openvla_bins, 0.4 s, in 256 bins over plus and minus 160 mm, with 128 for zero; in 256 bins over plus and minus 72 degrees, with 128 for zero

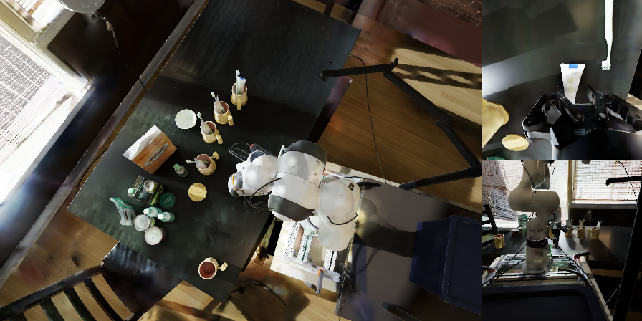R 73 76 1331, 1 24 97, 84 52 -14, 62. Camera 1337, 0 -24 -97

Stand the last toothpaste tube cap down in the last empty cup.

128 128 128 128 128 129 62
